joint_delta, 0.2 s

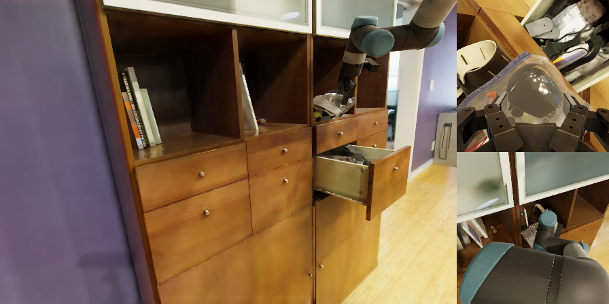R joints -211 -56 98 -157 -84 93, 700 -236 90, 41 -13 -90, -76 51 -41, 67. Camera 3 605 131, 90 -38 -23, -41 -91 -9

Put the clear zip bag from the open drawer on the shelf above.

R526556444493492524460
